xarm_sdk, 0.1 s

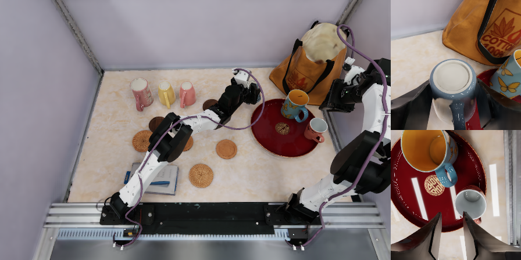R 357 -444 187, 54 9 -83, -17 -96 -21, 30. L 504 -202 130, 78 -63 -2, -60 -75 27, 57. Camera -107 17 855, 49 4 -87, 1 -100 -4
right.set_servo_cartesian([357.2, -444.4, 187.2, -165.6, -30.6, -17.6])
right.set_gripper_position(291)
left.set_servo_cartesian([503.6, -202.2, 130.3, 93.9, -74.4, 47.2])
left.set_gripper_position(552)

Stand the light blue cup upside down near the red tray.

right.set_servo_cartesian([338.7, -471.9, 159.0, -175.4, -29.3, -11.2])
right.set_gripper_position(295)
left.set_servo_cartesian([530.5, -217.9, 122.9, 96.6, -83.9, 41.5])
left.set_gripper_position(158)
